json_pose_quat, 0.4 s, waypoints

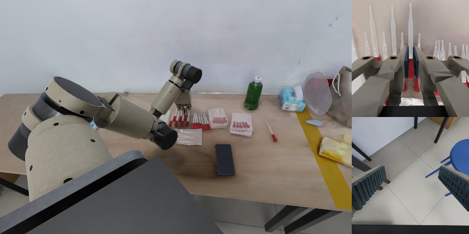R 553 -425 -36, 67 -1 -74, -2 -100 -1, 76. L 515 580 26, 10 9 -99, 69 -73 0, 6. Base. Head 52 52. Camera 148 45 684, 34 60 -72, 78 -61 -15
{"right": {"position": [0.553, -0.425, -0.036], "rotation": [0.002, -0.932, 0.011, -0.361], "gripper": 0.076}, "left": {"position": [0.515, 0.580, 0.026], "rotation": [0.023, -0.927, -0.369, -0.063], "gripper": 0.006}, "base": [0.000, 0.000, 0.000], "head": [0.906, 0.906]}

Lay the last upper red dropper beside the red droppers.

{"left": {"position": [0.515, 0.580, 0.025], "rotation": [0.023, -0.928, -0.368, -0.063], "gripper": 0.021}}
